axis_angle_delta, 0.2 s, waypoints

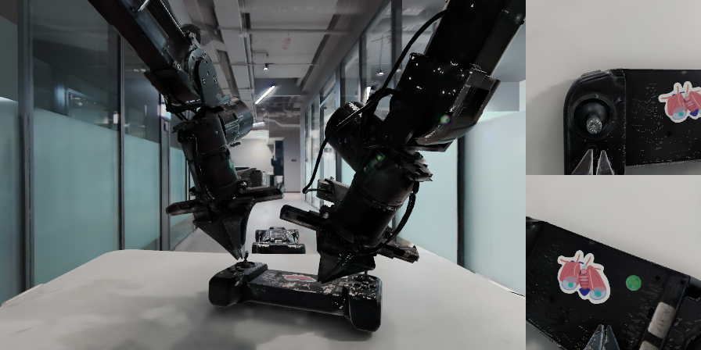R 404 -65 45, 52 31 -80, 7 -94 -32, 0. L 443 47 67, 25 -26 -93, -34 -93 17, 5. Camera -23 7 182, 100 1 -2, 1 -100 0

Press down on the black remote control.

right position: 0.3 0.2 -0.5; rotation: 0.33 -0.79 0.51 1.2
left position: 0.3 0.1 -0.5; rotation: 0.33 -0.48 0.82 0.7; gripper: 0.3
